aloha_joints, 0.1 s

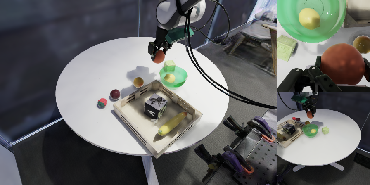R joints -1 35 0 -99 4 140 0, 699 -14 169, 11 3 -99, 5 100 4, 69. Camera 225 498 612, 54 -44 -71, -62 -78 1
[-0.024, 0.608, -0.007, -1.729, 0.073, 2.451, -0.005, 0.78]

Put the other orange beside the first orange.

[0.012, 0.850, -0.032, -1.503, 0.050, 2.452, 0.051, 0.32]
